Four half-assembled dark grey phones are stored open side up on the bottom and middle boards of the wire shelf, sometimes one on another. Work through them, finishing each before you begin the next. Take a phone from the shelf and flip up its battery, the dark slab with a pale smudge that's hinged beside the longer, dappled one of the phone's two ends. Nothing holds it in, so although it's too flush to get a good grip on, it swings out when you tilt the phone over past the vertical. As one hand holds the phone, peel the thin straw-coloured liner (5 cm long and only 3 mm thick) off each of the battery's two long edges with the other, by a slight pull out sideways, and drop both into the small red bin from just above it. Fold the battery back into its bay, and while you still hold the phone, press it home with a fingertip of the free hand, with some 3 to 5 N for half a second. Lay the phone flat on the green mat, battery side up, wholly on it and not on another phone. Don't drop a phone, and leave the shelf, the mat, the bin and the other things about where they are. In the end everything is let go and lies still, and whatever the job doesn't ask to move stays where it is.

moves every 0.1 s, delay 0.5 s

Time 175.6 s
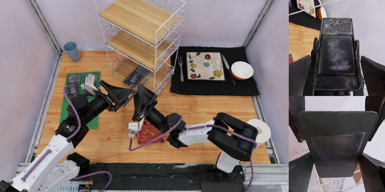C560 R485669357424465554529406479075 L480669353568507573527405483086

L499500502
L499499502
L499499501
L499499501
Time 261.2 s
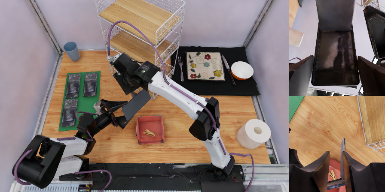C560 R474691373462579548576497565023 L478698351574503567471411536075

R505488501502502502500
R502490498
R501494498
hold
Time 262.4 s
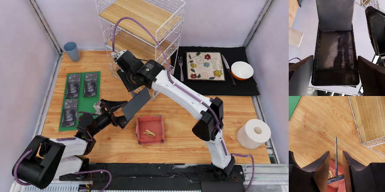C560 R478688376464577552580497560023 L478697351574503567471411536075

R500510498498501500484
R501514497498502501484
R502515495498503502489
R501505496499502503500
R501492496501502505500
R502489495501502505500 L500495500
R503492494501502504500 L500496500
R504494494500502504500 L500496500
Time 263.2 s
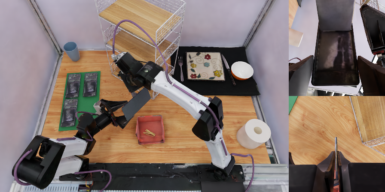C560 R478693375466579551580496560004 L478697351575502567471411535075

R505496494 L500496500
R506497494 L500496500
R505497493 L500496500
R505497493 L500496500
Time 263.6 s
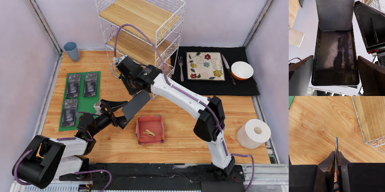C560 R478696375466579551582498558004 L478698351574504567472411537075

R505497493 L500496500
R506497494 L500496500
R506497494 L500496500
R505498494 L500496500
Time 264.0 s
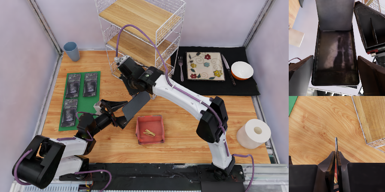C560 R478696375464577552582500557004 L478698351574504567472411537075

R505499494 L500497501
R504501495
R504502495
R504503496498500498500
R503503496498500498500 L499501502
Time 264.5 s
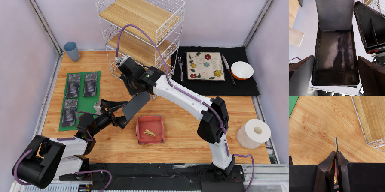C560 R478695375463577553583501556004 L478698351575503566472411536075

R503504497 L499501502
R503503497 L499501502
R503503498 L499501503
R503503498 L499501503
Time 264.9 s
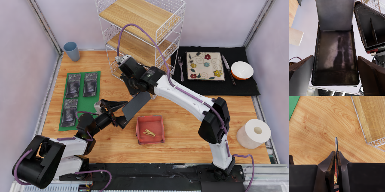C560 R478694375463576553583501556004 L478697351575502566472411535075

R502503498 L499501503
R501502498 L499500503
R501502498 L499500503
R501502499 L499500503
L499500503
L498499503
L498499503
R500501500500499500496 L499499503
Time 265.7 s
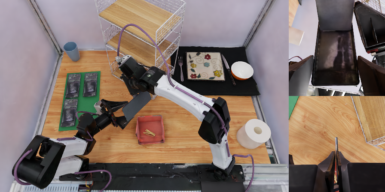C560 R479694374463577553583501556004 L478697351576502565472411535075

L499499502
L499498502
L499498502
L499498502
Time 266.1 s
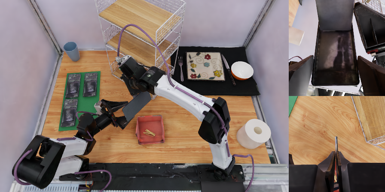C560 R479695374464577552583501556004 L479697351576503565472411536075

L499498502
L499498502
L499499502
L499499502
L499499502
L499499501
L500498501
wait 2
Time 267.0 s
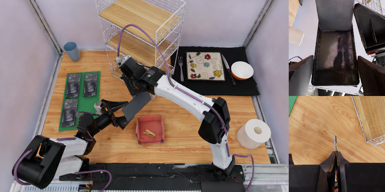C560 R479695374464577552583501556001 L478697351575503566472411536075

hold
hold
hold
hold
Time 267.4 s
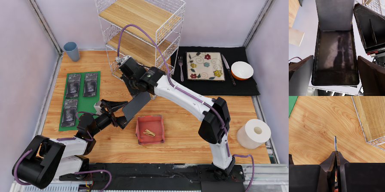C560 R479695374463577552583501556001 L478698351575503566472411536075

R498494501500497500499
R496488503501494501499
R494480505502491502499
R491474507503488503499
R490474508504488504499 L499503499
R490477510504488503499 L499509498497500501490
R490484510504492503499 L500514497495501502490
R491487512504495503499 L501516497494501503490
R491490513504498503499 L501518497493502503490
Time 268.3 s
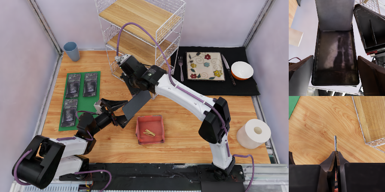C560 R479692374461577551580501561001 L478696352575501566471410534075

R492491514504499503499 L501518497493502503490
R491491514504500504499 L501517497493502503490
R491491515505500504499 L501516496493502503490
R490489516505501505499 L501514496494502502490
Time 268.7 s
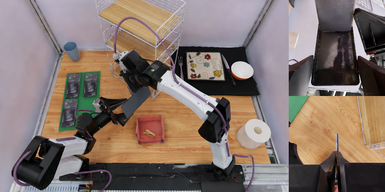C560 R478687373454576545572502569001 L478692352574496568469409529075

R487487518507501506499 L502509494497503501490
R486486517507501507499 L502505493499503501490
R488488515506501506499 L503501493500504500490
R489491513505501506499 L505495492502505499490
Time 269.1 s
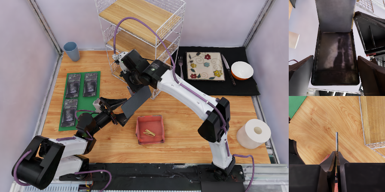C560 R479688372455578543571502571001 L478694353573498568469410531075

R490493511505501505499 L505492493503504499490
R493495507504501503499 L504492494504504499490
R496497504502501502499 L504492494503503499490
R499499502 L503494496503503499490
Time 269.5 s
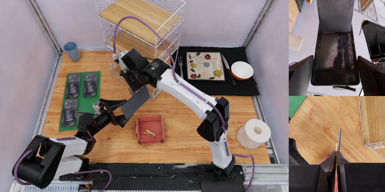C560 R478687373455578543571502571001 L477698353571505570471411536075

L502494497503502499490
L501497499
L501497500
hold
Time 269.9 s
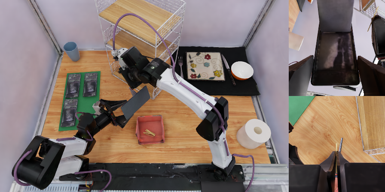C560 R476685376451574546571502571001 L477698353572505569471411536075

hold
hold
hold
R501502498
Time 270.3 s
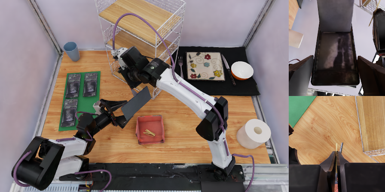C560 R476685377451574547571502570001 L478697352574503567471411535075

R501502498
R501502498
R501502498
R505498492500498500499
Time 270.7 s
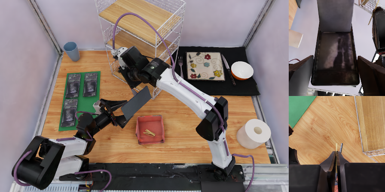C560 R476685377451573548571502570001 L478697352574502567471411534075

R509494486501496500499
R518486473502493501499
R524471462504490504499
R530451452507486508499
R531440445509482511499
R530450439509480510499
R530467435507479508499
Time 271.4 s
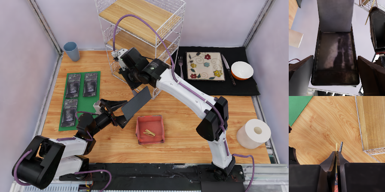C560 R477688376453576546571501570001 L478697352574502567471411535075

R519506445505482505499
R509537458503485503499
R499560473502490503499
R491568482502492503499
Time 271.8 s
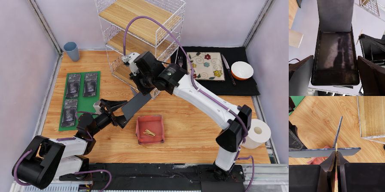C560 R489678364448573545566501575001 L478697352574502567471411535075

R487564487504494506499
R485557489506495509499
R484546492507496510499
R485537495507497511499
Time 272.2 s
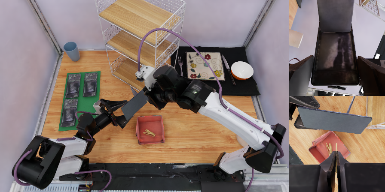C560 R499676349440569541557500582001 L478697352574502567471411535075

R484525498507499511499
R486520499506499510499
R487513499504499508499 L500495500504500500490
R489509499503499506499 L500490499508500500490
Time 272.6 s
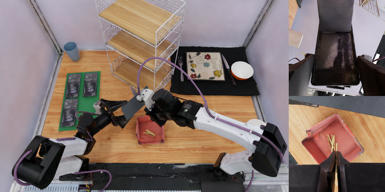C560 R501707342443574534552500585001 L478697352574502567471411535075

R492505499502499505499 L499482497516499501490
R494503497502499504499 L499475496523499503490
R496503496 L499476495527498506490
R498503496 L500481495529498509490
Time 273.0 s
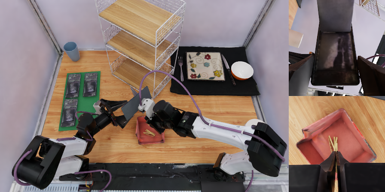C560 R500718340439570536551500586001 L478697352574502567471411534075

R498504496 L500488497529497513490
R499504495 L500494498529496516490
R499504496 L500502500531495521490
R499501497 L500506501534494525490
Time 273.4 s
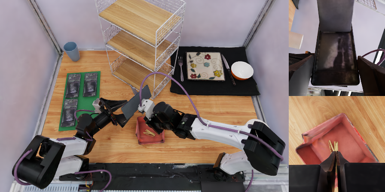C560 R498719341436567538551500586001 L478694351574496567473407524075

R498498499 L501514505535496531490
R499498500 L501521508535497537490
L501521509529498533490
L501520508522500529490
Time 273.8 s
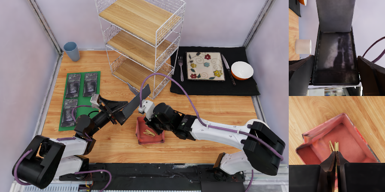C560 R498720341436567538551500586001 L478691351574489567486401499075

L499515505513500519490
L498510503507500512490
L498505502503500506490
L498502503501500503490
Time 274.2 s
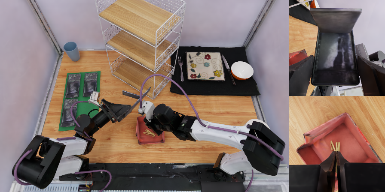C560 R497720340435566538550500586001 L479695352574490566514406469075

L498500503
L498499503
L498499502
hold
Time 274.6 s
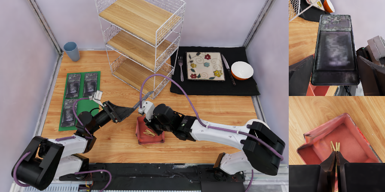C560 R497720340435566538550500586001 L479699352577495564531416456075

hold
hold
hold
hold
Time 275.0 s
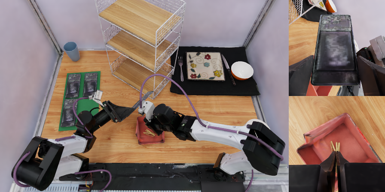C560 R497720340435566538550500586001 L479699353576496565533417456075

hold
hold
hold
R500501499499500499515 L499506503509501510490
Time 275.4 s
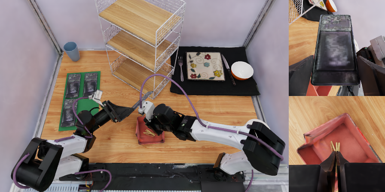C560 R497720340435566538550500586001 L478699353577497564533416456075

R500501499499500499515 L497513505518502519490
R500500500499500499513 L494522509532505534490
R500500500 L491529510542508544490
R497490502502499503500 L491531509545510547490
R495480504503498507500 L490529507544512545490
R491463506507496513500 L492524504536511537490
R488449509510494518500 L494519502529510529490
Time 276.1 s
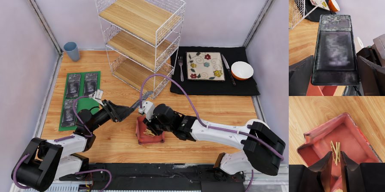C560 R497720340435566538550500586015 L478700354577498563540424449075

R484437512513492522500 L497513500518508519490
R482432515514491524500 L499509498510506511490
R472439522513488521500 L500506497505504506490
R461444528512486519500 L500505497502503503490
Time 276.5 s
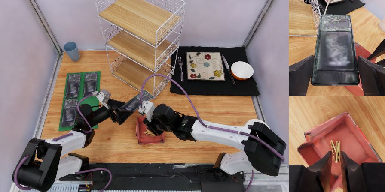C560 R497719340434565537550501587015 L475706358581507559558470424075

R449460536510485513500 L501504497501502502490
R443478539507484507500 L501504497
R450499534505486502500 L501504497
R459510528504488501500 L501503497
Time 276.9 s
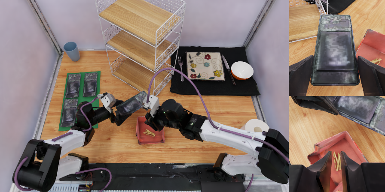C560 R495704341422549538545503589015 L474709359583512555556495417075

R473515519504491502500 L501503498
R480515515505494503500 L501502498
R486511513506496504500 L501502498
R489507513506498504500 L500502498
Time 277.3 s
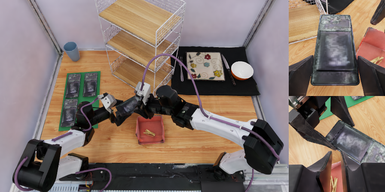C560 R481695351413539530534504594015 L473709359583512554555498416075

R492505511505498504500
R494506509504499503500
R497506508504499502500
R498506507503499501500
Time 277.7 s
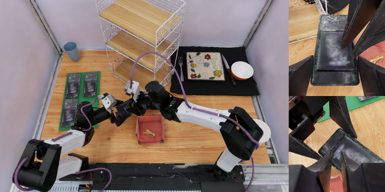C560 R473703355412541523527505596015 L473709358583513554554499416075

R500507506
R500508505
R500508505
R500508505
